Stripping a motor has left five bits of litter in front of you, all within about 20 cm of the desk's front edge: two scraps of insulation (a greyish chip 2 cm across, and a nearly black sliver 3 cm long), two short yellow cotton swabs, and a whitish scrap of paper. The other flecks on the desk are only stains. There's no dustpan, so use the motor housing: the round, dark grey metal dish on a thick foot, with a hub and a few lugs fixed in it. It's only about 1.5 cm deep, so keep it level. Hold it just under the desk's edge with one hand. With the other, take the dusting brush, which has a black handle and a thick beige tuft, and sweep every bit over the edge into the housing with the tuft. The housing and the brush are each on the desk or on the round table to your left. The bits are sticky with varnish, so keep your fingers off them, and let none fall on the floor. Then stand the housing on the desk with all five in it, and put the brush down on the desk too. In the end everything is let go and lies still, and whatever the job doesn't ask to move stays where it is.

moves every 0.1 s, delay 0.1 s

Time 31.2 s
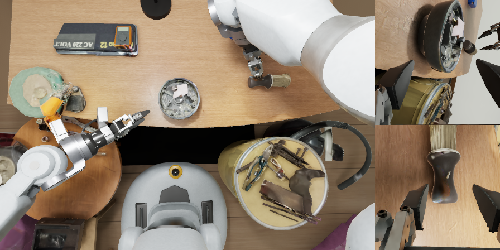C585 R571664304554580473497470405053e556545259 L475657268575546548539411524073e369599160

hold
hold
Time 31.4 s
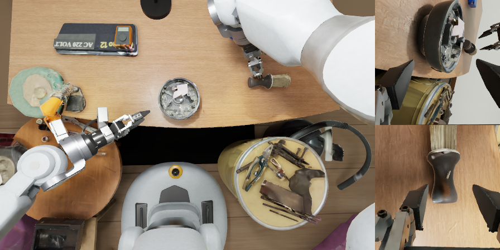C585 R571664304554580473497470405053e556545259 L475657268575546548539411524073e369599160

hold
hold
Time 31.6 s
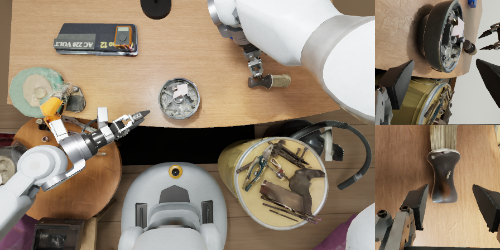C585 R571664304554580473497470405053e556545259 L475657268575546548539411524073e369599160

hold
hold
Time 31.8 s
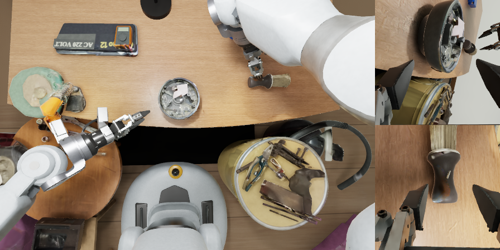C585 R571664304554580473497470405053e556545259 L475657268575546548539411524073e369599160

hold
hold
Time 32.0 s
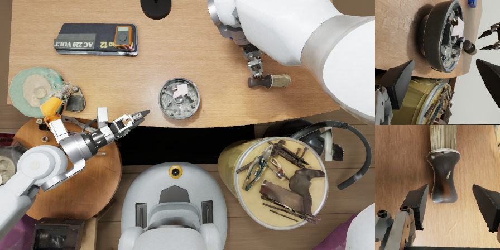C585 R571664304554580473497470405053e556545259 L475657268575546548539411524073e369599160

hold
hold
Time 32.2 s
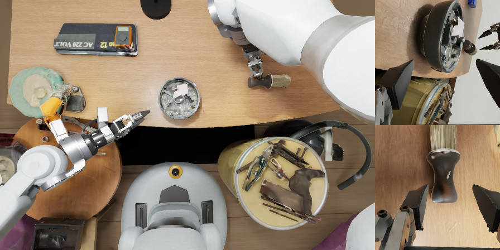C585 R571664304554580473497470405053e556545259 L475657268575546548539411524073e369599160

done
